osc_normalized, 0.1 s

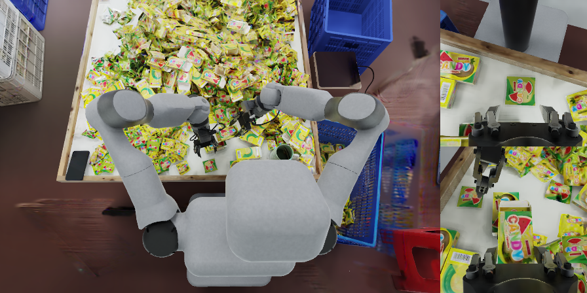R 439 -8 76, -17 49 -86, 94 33 0, 55. L 330 105 65, -32 -10 -94, -31 95 1, 63. Camera 5 52 1214, 30 0 -95, -1 -100 0

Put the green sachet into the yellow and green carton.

[0.000, 0.000, 0.000, 0.000, 0.000, 0.000, 0.67, -0.004, -0.003, -0.024, -0.002, 0.002, -0.008, -0.45]
